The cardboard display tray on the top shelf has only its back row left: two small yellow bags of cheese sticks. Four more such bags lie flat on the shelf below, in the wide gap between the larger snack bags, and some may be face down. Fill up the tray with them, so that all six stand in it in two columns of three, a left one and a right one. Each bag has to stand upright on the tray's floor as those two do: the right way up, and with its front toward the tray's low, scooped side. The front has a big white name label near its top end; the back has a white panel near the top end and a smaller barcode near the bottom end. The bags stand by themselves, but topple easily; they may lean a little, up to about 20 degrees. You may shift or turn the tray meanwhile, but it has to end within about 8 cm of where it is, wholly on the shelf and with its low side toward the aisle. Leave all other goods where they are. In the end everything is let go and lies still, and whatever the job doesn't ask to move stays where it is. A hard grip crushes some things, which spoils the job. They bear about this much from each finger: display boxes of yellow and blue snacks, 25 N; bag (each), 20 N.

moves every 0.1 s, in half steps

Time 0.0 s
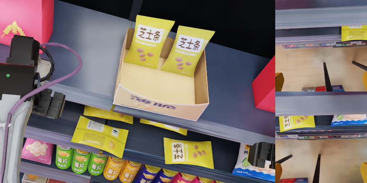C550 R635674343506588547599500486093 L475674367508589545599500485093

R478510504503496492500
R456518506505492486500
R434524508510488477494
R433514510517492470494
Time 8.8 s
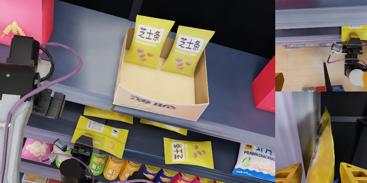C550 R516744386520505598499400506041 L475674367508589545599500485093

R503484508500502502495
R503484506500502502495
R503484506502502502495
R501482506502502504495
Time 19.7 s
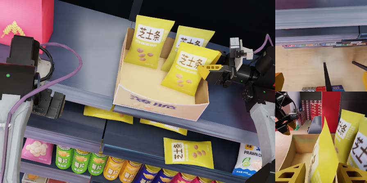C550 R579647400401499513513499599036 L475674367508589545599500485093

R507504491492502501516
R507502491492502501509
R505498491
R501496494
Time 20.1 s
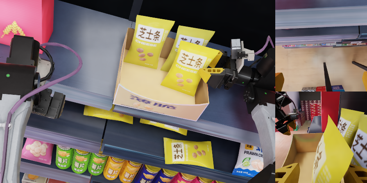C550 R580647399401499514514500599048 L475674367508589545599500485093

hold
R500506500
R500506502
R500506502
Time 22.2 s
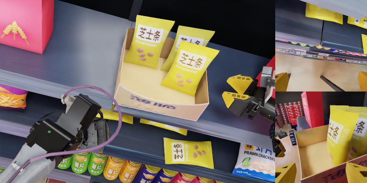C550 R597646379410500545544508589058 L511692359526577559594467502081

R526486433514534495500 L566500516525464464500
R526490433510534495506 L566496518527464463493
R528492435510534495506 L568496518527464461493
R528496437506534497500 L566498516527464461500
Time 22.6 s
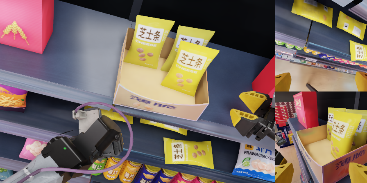C550 R600644364418499558558503582064 L523697358529568567588454508075

R528500435504534498505 L568500518525464462500
R528500435502534498505 L570504518523464462500
R530500435500532498500 L568508518523464462500
R523504464498524500500 L570508516522464460495
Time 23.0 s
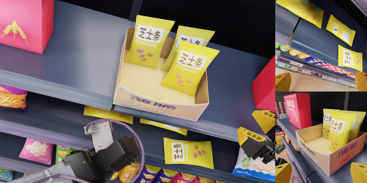C550 R603642351428498570570501572069 L535702357531560574580442514074

R515508493498514500500 L572510515524464458495
R513514515496508500500 L566506516522466460500
R514514521496506500500 L566508514524468460500
R514510519498506500500 L568506514524466458500
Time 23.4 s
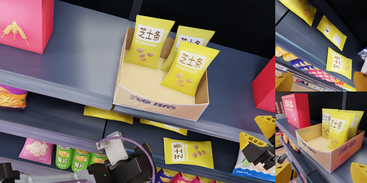C550 R603643349430499571571502570069 L547708357530550582570430517071

R514508519 L563508510522470460500
R511506515 L565512508522468458500
R507504511 L565508508522468456500
R502498504 L563506508522470458500
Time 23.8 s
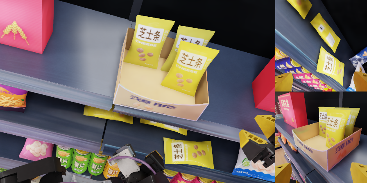C550 R605644351432500573573504568069 L557715356527541587560422518071

R500496502 L569500510522470456500
R500496500 L577488511524470452500
R500496500 L577486507522472454500
R498496500 L575494503522472456500
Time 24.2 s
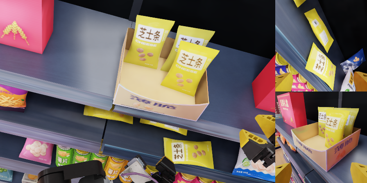C550 R605644351432499573573503568069 L570721356523529593544412517071

R498496500 L573502503522470456500
L567504504520472460500
L564510500518472460500
L562510498519472462500
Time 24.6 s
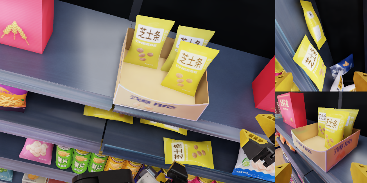C550 R605644351432499573573502568069 L582725356517518597527405513071

L560512498517474464500
L538508496514478475500
L526506498512480479500
L524504498510482481500
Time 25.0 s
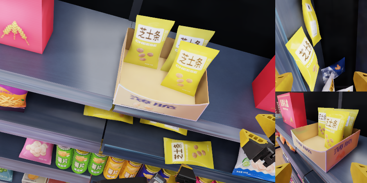C550 R605644351432499573573502568069 L590728356511511599513401509071

L528510497508484481500
L524514494507486485500
L520514494507488489500
L516514495507490491500
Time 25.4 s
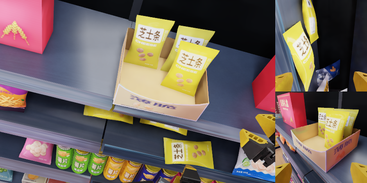C550 R605644351432499573573502568069 L594729356508507599505400507071

L516514495505490493500
L516514495506490495500
L515512493506490497500
L511512493504492498500
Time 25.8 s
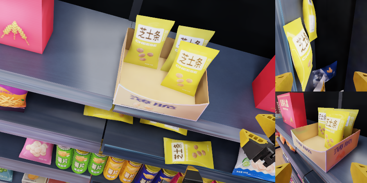C550 R605644351432499573573502568069 L597730356505505600500400505071

L505512493502494502500
L503510494502496504500
L503510494502496504500
L501510494502496504500
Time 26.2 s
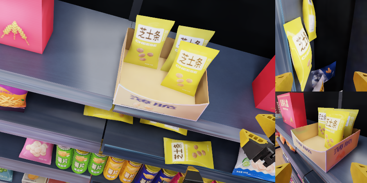C550 R605644351432499573573502568069 L597730356504504600498400504071

L501512494501496506500
L501512494501496506500
L502512496501498506500
L500512496501498508500
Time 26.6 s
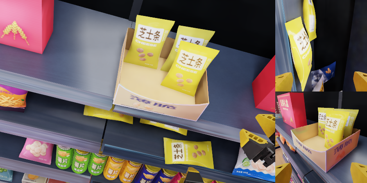C550 R605644351432499573573502568069 L597731355503504600499400504071

L498508500501498506500
hold
L502496500
L502496500
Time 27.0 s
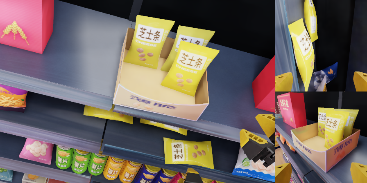C550 R605644351432499573573502568069 L597732355502503600501400503071

hold
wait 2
L499526512496502500500
L496552524494504501500
L495578537490506501500
